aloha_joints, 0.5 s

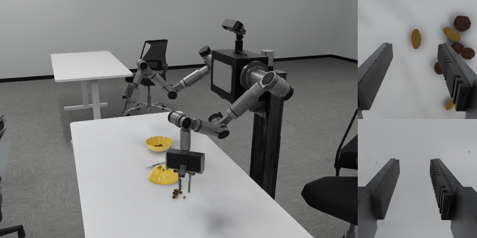R joints 145 -76 -89 -82 12 113 -3, 547 -388 153, 42 0 -91, -1 -100 0, 24. L joints -127 -111 72 -86 30 115 -35, 453 403 46, 1 0 -100, 79 -61 1, 35. Camera 940 1680 869, -32 -88 -34, -94 34 0
[-2.216, -1.936, 1.251, -1.506, 0.532, 2.010, -0.610, 0.38, 2.536, -1.322, -1.546, -1.424, 0.215, 1.968, -0.057, 0.27]

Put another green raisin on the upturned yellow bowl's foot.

[-2.193, -1.935, 1.241, -1.486, 0.524, 1.965, -0.630, 0.21, 2.536, -1.322, -1.546, -1.424, 0.215, 1.968, -0.057, 0.27]
